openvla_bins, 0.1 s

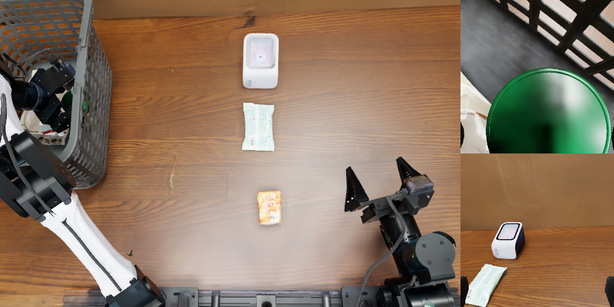R 274 29 731, -23 -90 37, 97 -17 17, 101. L -381 -118 929, 40 2 92, 63 72 -29, 101. Camera 915, -5 -33 -94

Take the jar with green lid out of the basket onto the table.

128 128 128 128 128 128 254 129 128 131 129 127 128 255
